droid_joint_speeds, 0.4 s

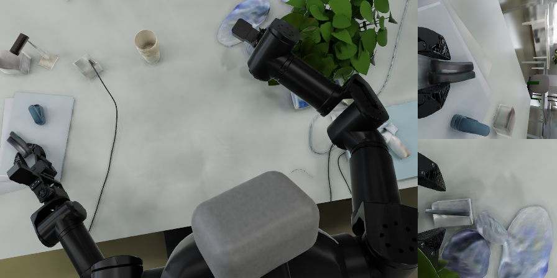R joints -61 -21 63 -72 -8 86 37, 563 -218 77, 20 -9 -98, 69 -69 21, 59. L joints 10 18 28 -81 27 11 6, 420 641 28, 75 53 -40, 58 -81 1, 38. Camera 156 48 1130, 17 -3 -98, -18 -98 0

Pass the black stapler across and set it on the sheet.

[0.00, 0.00, 0.00, 0.00, 0.00, 0.00, 0.00, 0.35, 0.02, 0.07, -0.11, 0.09, 0.10, -0.11, 0.05, 1.00]
